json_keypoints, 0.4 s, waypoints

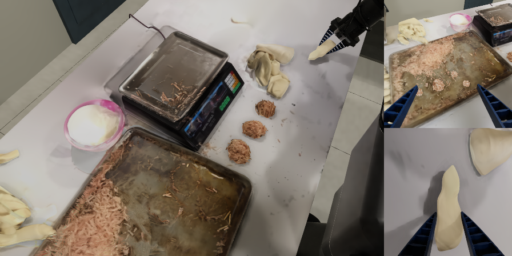R 209 -646 36, 36 15 -92, 90 -31 30, 41. L 243 414 269, 75 -31 -58, -37 -93 1, 101. Camera 288 341 770, 24 -46 -86, -87 -48 2
{"right": {"points": [165.2, -664.4, 146.3, 180.9, -636.9, 26.5, 236.2, -655.9, 45.2]}, "left": {"points": [153.2, 450.5, 339.1, 220.7, 357.5, 269.3, 266.0, 469.7, 268.7]}}

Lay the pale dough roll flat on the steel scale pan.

{"right": {"points": [202.8, -624.2, 267.8, 220.4, -597.1, 148.6, 273.5, -615.3, 166.9]}}
